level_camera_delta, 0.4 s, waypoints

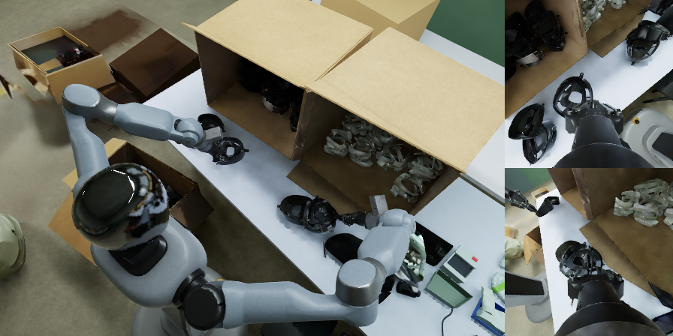R 347 1165 481, -35 83 43, 92 24 30, 23. L -111 1154 742, 40 90 16, 13 12 -98, 10. Camera 1276, 0 85 52, 100 0 0

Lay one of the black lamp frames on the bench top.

R500500500500500500499 L559522422494548518490
